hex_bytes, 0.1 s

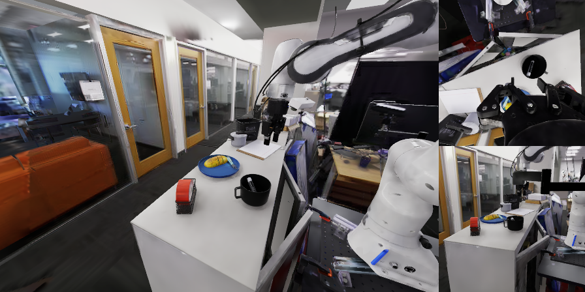R 212 234 585, -5 100 -4, -73 -6 -68, 62. Camera 482, 0 40 92, 100 0 0

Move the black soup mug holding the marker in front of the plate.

8038278B380F7FE80F6B2
